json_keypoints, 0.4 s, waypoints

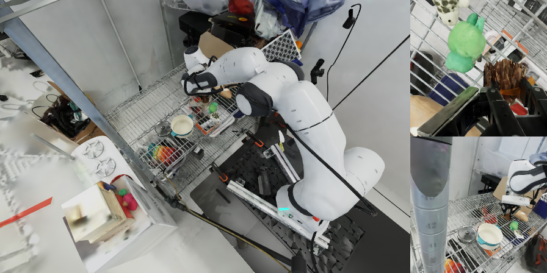R 705 -99 42, -14 -12 -98, 72 67 -18, 28. Camera 145 370 961, 35 -29 -89, -64 -76 0
{"arm": {"points": [721.9, -84.8, 160.2, 688.3, -114.7, 46.5, 722.5, -82.7, 37.9]}}

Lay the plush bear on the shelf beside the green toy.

{"arm": {"points": [725.6, -90.7, 136.6, 700.8, -114.2, 20.6, 722.2, -93.6, 15.8]}}
